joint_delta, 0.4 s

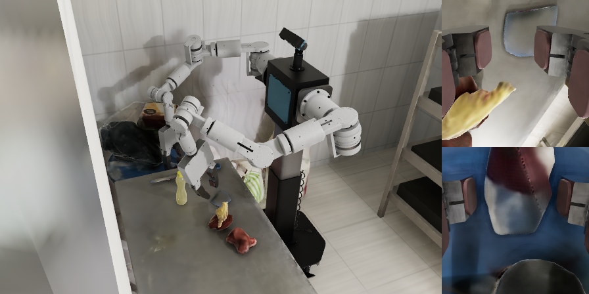R joints -3 73 -20 -53 101 73 -91, 550 -320 -141, -1 -1 -100, 83 55 -2, 91. L joints -162 -94 125 -53 -60 124 11, 509 226 102, -31 -19 -93, -79 -50 36, 53. Camera 909 1477 1232, -28 -78 -56, -94 34 0

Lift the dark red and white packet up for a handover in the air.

R496501499502498497499499 L502499500500500498503499
